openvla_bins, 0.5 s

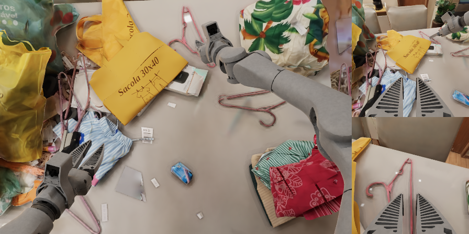R 99 -279 1128, -19 -41 89, 92 -39 1, 33. L -231 86 882, 24 -50 83, 97 22 -15, 32. Camera 1056, -9 -24 -97

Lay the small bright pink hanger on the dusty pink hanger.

129 129 130 128 128 128 72 128 128 128 128 128 128 72
